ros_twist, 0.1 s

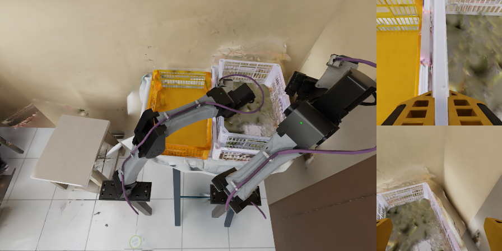R 194 -365 497, 85 -38 -37, -41 -91 0, 93. L 335 -157 203, 69 -3 -73, -3 -100 2, 6. Camera -192 -23 933, 49 0 -87, 3 -100 2

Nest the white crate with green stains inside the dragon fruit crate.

right_twist: {linear: {x: 0.000, y: 0.000, z: 0.000}, angular: {x: 0.00, y: 0.00, z: 0.00}}
right_gripper: {position: 0.093}
left_twist: {linear: {x: 0.000, y: 0.005, z: -0.017}, angular: {x: 0.03, y: 0.01, z: 0.00}}
left_gripper: {position: 0.000}
